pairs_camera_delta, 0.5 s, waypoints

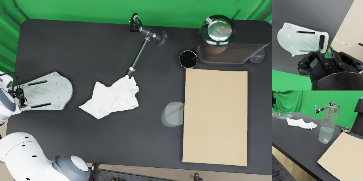R -556 27 1357, 2 9 100, -97 24 0, 36. Camera 1426, -1 -16 -99

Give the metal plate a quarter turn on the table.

position x=-17 y=+6 z=-1 rotation rx=-2.8 ry=-1.0 rz=+2.6 grip=+1
